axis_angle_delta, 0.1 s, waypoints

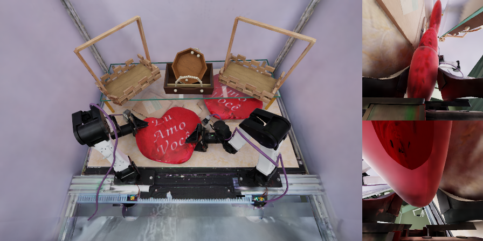R 167 29 48, 12 93 -36, -10 -35 -93, 87. L 263 260 56, 49 -84 -21, 11 -18 98, 70. Camera -135 38 863, 48 4 -88, 2 -100 -4

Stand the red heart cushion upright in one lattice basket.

right position: 2.3 1.0 1.0; rotation: 0.31 -0.60 -0.74 6.0; gripper: 8.9
left position: 0.0 0.0 0.0; gripper: 3.2
